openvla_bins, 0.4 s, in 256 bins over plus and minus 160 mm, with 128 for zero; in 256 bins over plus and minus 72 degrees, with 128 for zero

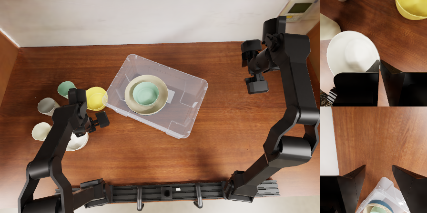R 330 -132 674, 4 8 100, 11 99 -9, 50. L -311 100 728, -26 31 91, 87 -34 37, 0. Camera 794, 0 -36 -93

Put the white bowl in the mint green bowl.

128 128 128 128 128 128 146 128 124 121 128 128 128 0
